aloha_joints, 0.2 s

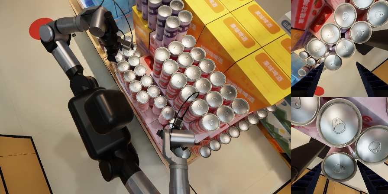R joints 35 -125 -63 -132 61 -76 116, 262 -238 208, 9 6 -99, 53 -85 0, 90. L joints -108 119 -68 -120 125 97 100, 245 329 297, 14 -14 -98, -71 -70 0, 90. Camera 132 -195 1145, 14 25 -96, 87 -50 0
[-1.893, 2.069, -1.185, -2.094, 2.175, 1.702, 1.741, 0.87, 0.607, -2.184, -1.103, -2.297, 1.066, -1.334, 2.018, 0.87]

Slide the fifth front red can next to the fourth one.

[-1.893, 2.069, -1.185, -2.094, 2.175, 1.702, 1.741, 0.88, 0.606, -2.189, -1.092, -2.302, 1.074, -1.320, 2.018, 0.88]
